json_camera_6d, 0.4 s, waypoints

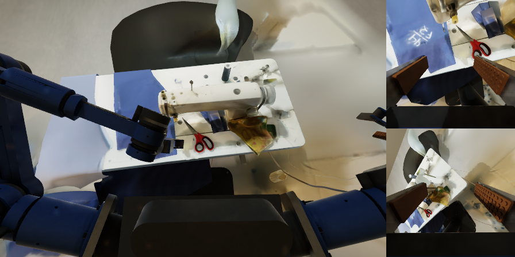R 532 -10 587, -10 -17 98, 74 65 18, 75. L -101 47 740, 3 -1 100, 99 11 -3, 75. Camera 888, 0 -37 -93
{"right": {"position": [0.532, -0.010, 0.587], "rotation": [0.668, -0.742, -0.063, 0.738, 0.649, 0.185], "gripper": 0.075}, "left": {"position": [-0.101, 0.047, 0.740], "rotation": [0.106, -0.994, -0.017, 0.994, 0.106, -0.031], "gripper": 0.075}}

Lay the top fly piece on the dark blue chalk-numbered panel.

{"right": {"position": [0.532, -0.010, 0.587], "rotation": [0.667, -0.742, -0.063, 0.738, 0.648, 0.185], "gripper": 0.075}, "left": {"position": [-0.080, 0.069, 0.748], "rotation": [0.127, -0.992, -0.011, 0.991, 0.127, -0.050], "gripper": 0.075}}
